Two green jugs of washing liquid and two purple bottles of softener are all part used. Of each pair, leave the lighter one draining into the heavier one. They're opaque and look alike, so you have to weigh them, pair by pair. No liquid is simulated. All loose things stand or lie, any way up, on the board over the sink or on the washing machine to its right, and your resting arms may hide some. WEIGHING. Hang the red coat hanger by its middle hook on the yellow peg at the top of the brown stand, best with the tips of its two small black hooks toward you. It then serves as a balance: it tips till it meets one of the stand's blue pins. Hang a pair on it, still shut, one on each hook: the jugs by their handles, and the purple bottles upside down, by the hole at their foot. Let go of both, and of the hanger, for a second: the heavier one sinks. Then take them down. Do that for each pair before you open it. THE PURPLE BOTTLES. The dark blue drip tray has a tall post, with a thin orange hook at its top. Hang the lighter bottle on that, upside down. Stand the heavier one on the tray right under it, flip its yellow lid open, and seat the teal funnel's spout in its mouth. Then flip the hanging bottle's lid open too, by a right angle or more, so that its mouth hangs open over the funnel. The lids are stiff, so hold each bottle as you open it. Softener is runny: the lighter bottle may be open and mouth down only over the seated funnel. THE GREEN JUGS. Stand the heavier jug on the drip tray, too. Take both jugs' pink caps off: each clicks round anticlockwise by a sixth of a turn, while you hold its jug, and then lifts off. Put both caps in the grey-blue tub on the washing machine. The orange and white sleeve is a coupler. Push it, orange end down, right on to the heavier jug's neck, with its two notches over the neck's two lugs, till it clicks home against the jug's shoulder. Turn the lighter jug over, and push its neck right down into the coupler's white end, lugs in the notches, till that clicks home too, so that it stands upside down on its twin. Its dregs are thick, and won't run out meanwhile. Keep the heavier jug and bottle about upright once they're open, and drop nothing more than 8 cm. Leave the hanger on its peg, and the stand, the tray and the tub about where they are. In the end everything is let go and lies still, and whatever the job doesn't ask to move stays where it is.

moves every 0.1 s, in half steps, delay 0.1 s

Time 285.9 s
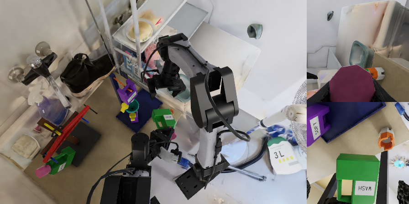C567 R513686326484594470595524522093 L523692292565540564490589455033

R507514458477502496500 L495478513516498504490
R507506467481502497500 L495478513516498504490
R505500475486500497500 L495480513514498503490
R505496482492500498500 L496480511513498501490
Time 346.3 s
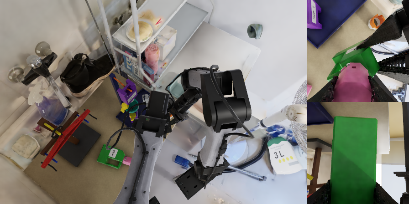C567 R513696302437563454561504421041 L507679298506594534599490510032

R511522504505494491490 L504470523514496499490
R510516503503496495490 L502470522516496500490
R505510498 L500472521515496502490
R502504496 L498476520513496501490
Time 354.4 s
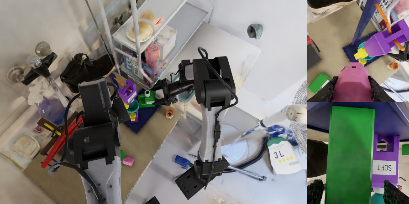C567 R504707338413548486518503402065 L475639301491580560595488530032

R586480497506496476500 L566468587521534507490
R587476495511494472500 L569468586521534507490
R564478492511492476500 L549472568518524505490
R566470496517492473500 L548474570519524506490
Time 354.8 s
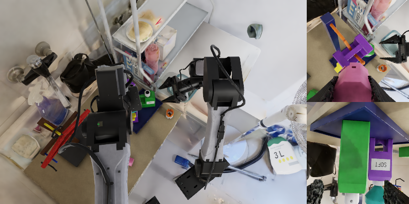C567 R515705340416554489517505402065 L485636310500576565599489513032

R574468498519490469500 L553474573520524509490
R590462499521492466500 L567470585522530510490
R576470499516494470500 L553476573519524506490
R580470496517492468500 L541488580517518507490
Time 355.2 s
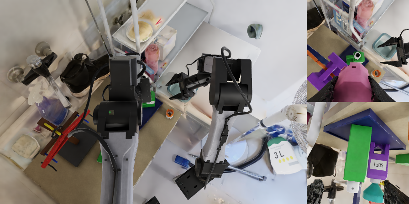C567 R524701342421562494518513402065 L493633318506572569600493500032

R583472495518492467500 L533498589517516507490
R592466498522492464500 L539504604518518510490
R599462502523494462500 L534524603513516509490
R598460504523494462500 L527536600510514508490
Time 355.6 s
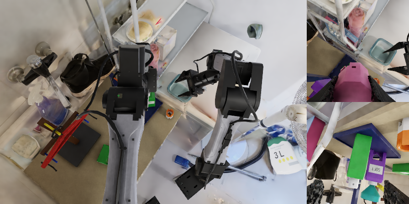C567 R534697344428570501520521404065 L497636328508571570600496492032

R596464500521492461500 L522542597508512507490
R572474494515492469500 L518528576510510503490
R568476492512492470500 L523534570508510502490
R568474492512492470500 L529540568508512502490
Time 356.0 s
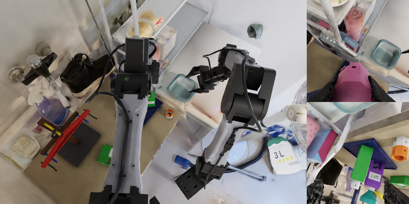C567 R542693346435576507522528406065 L498643337509573568599499488032

R580468496516494468500 L533552580506512501490
R569470495514496471500 L530546567506510501490
R565470495513496473500 L534550562504510500490
R561472493511494472500 L537550561507512499490
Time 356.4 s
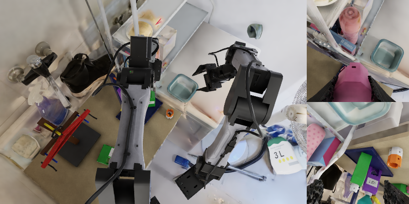C567 R550690347441580512525532409065 L501653344511575565599500484032

R569472495512496470500 L544558570507514499490
R561474493510496474500 L537550557505512498490
R558472493510496474500 L541556554505512498490
R557472492510496474500 L545554555507512499490
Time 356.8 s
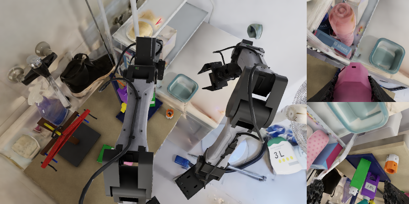C567 R556688348446582516527535410065 L504662349514577563598500479032

R563470494511496472500 L552562563507514499490
R554474493510496474500 L544552552507512499490
R554474493510496474500 L547558547505514498490
R552474492507496474500 L550560546506514497490
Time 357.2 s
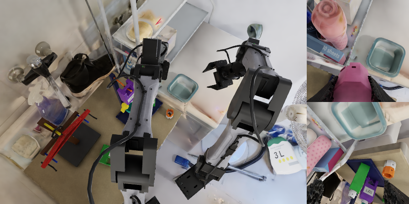C567 R560686349450584520529538412065 L509670354517577561597500474032

R559472496510498474500 L560570553508516498490
R553474495509498475500 L551560544506514497490
R550474493507498474500 L556562540505514498490
R549474495507496474500 L557558541508514498490
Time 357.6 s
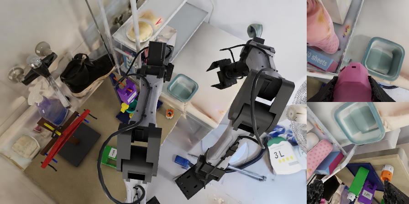C567 R564685349453585522530539413065 L515680357520578559595499468032

R553474495510498474500 L565564547511516497490
R550476493508498477500 L556558535508514498490
R550476493508498477500 L560564533508516498490
R549476495506498476500 L561564534508516498490
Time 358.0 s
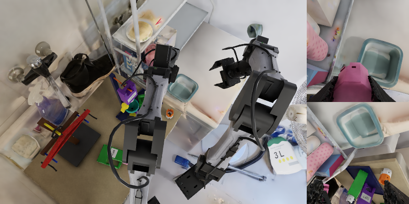C567 R567684350455586524532541414065 L521687360524578558593500463032

R550474496507498474500 L572568540511518497490
R546476496506498476500 L561558531509514496490
R545478493506498476500 L564562524509516496490
R545476493506498476500 L569562524511516497490
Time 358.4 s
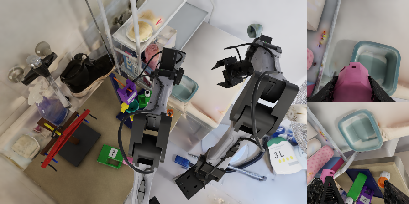C567 R570683350457587526533541415065 L529696363528577557590500456032

R547474494508498477500 L578568529514518496490
R544474495508498477500 L564560524511516497490
R543472496508498477500 L566564516509516496490
R543472496508498477500 L567562519512514495490
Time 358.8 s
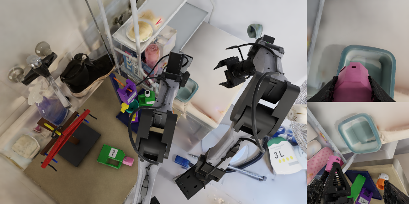C567 R572682350459587527534542416065 L537703365532576557587501450032

R545472497509500475500 L577568522515516494490
R544474495506500476500 L564558517512514495490
R546474496506500476500 L548564517509510496490
R548474497507500474500 L529566525512506495490
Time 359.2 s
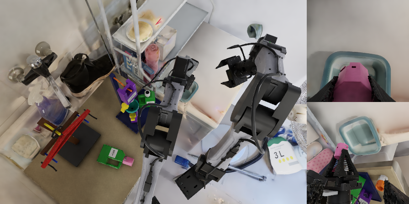C567 R573681351460587528535543417065 L545711366536574557583501445032

R549474498509500475500 L519578529512502495490
R550474496509500475500 L514600517507502495490
R549472498509500475500 L510612508
R548472499509500475500 L511610506504502497490
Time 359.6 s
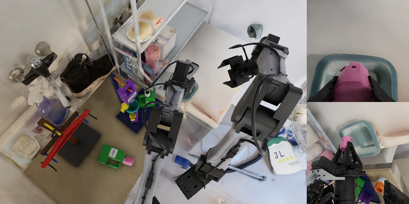C567 R576680350462588530535543417065 L546723367537573557583502444032

R544472499509498475500 L510586508
R539474499508498477500 L510564510506502497490
R538474498506500476500 L510538510506502497490
R535476499505500478500 L511522513506502497490
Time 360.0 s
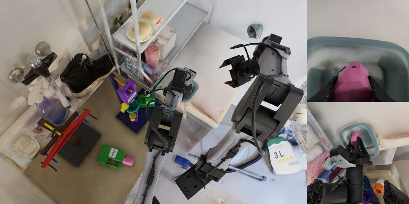C567 R576680351463588530536544417065 L546733367537574556583501444032

R535476499505500478500 L510518508506502497517
R532478500506500481500 L510524503505502496517
R524488497503500486500 L507530499504500497516
R513500498499500493500 L505530498
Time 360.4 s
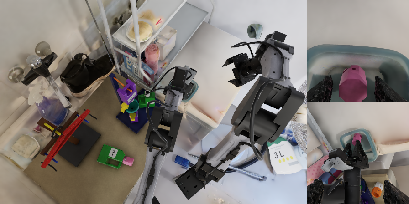C567 R580676350470590533539543419065 L547731369537572558583502444047

R504506500 L505530496
R500506500 L504526493
R499504502 L504516493498500499500
R497504501 L502508492496500500500
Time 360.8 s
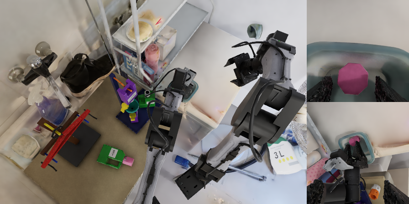C567 R581676350472590533540542419065 L547735369538571559583502444048

R497504501 L502480492
R497506501 L503460490
R497506501 L503444490
R499506502 L503444490
R500506500 L503426495
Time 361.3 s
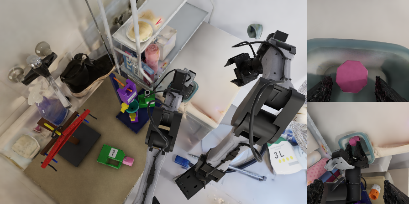C567 R581676350472590533540542419065 L547736367537573557583502444048

R500506500 L506408501501500498500
R498506499 L505402503
R500506500 L505404503
R498506499 L504416500
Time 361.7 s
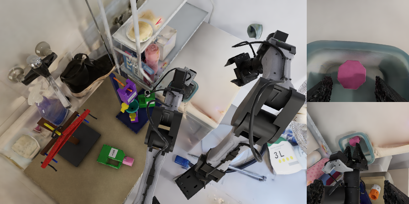C567 R581676350472590533540542419065 L547731368538572558583502444048

R498506499 L505426496
R498506499 L504432493
R498504499 L502430492
L503428495
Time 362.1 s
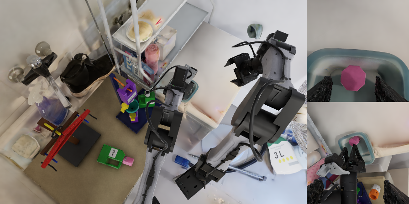C567 R581676350471590533540542419065 L547728368538572558583502444048

L505430496
L505434496
L505438496
L505440496
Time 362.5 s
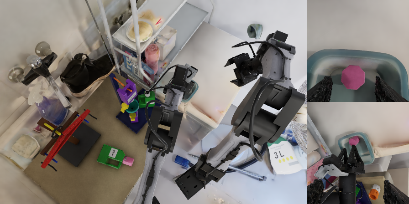C567 R581677350471590532540542419065 L547727368538572558583502444048

L505440496
L504440497
L504440500
L504452502
L502472501
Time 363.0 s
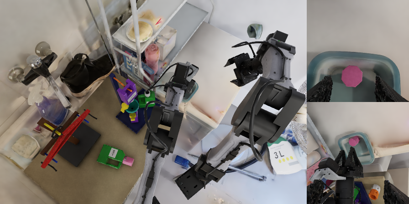C567 R581677350471590532540542419065 L547721368538572558582502444048

hold
L498514495
L498516495
L498514499
